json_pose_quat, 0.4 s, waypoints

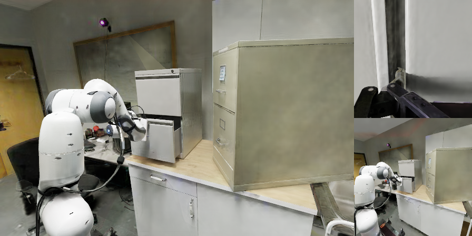R 688 262 272, 96 6 -28, -27 -2 -96, 88. Camera -173 -551 640, 81 54 -24, 54 -84 -5
{"arm": {"position": [0.688, 0.262, 0.272], "rotation": [0.437, -0.584, 0.545, -0.413], "gripper": 0.088}}

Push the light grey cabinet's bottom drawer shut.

{"arm": {"position": [0.759, 0.271, 0.265], "rotation": [0.433, -0.587, 0.544, -0.415]}}
